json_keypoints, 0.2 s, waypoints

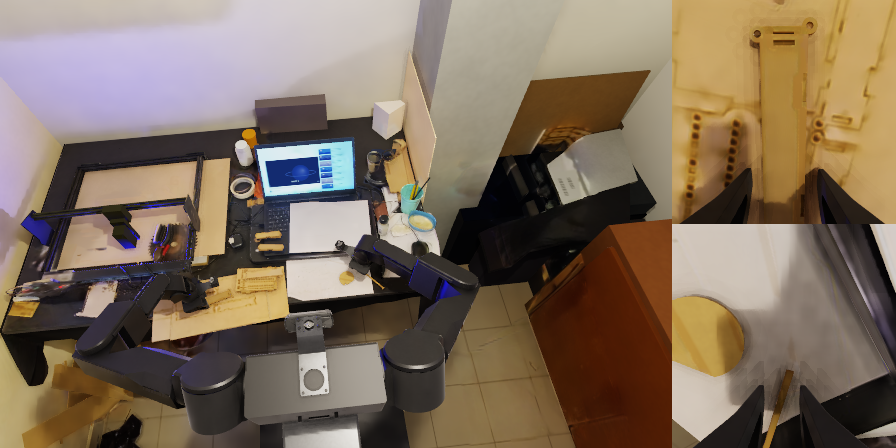R 451 -160 27, 4 6 -100, 82 -57 0, 22. L 385 390 20, 7 -24 -97, -96 -29 0, 41. Camera -161 -49 1335, 52 -3 -85, -9 -100 -3
{"right": {"points": [446.0, -166.8, 147.0, 433.9, -147.8, 27.3, 468.4, -171.6, 27.4]}, "left": {"points": [376.3, 418.4, 136.6, 355.8, 381.0, 20.3, 414.4, 398.6, 20.4]}}

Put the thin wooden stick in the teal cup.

{"right": {"points": [448.7, -166.5, 140.0, 436.9, -148.0, 20.2, 471.1, -171.4, 20.4]}, "left": {"points": [377.2, 410.0, 160.1, 357.2, 370.9, 44.2, 416.5, 388.7, 44.5]}}
